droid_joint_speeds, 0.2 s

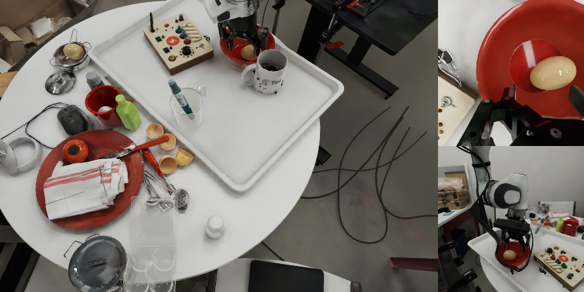R joints -7 37 0 -135 -5 164 -26, 437 -38 49, -14 1 -99, -42 91 7, 74. Camera 920 393 684, -31 -34 -89, -75 66 0

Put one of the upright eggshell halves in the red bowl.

[-0.04, -0.39, 0.08, 0.11, 0.12, -0.41, 0.12, 0.62]
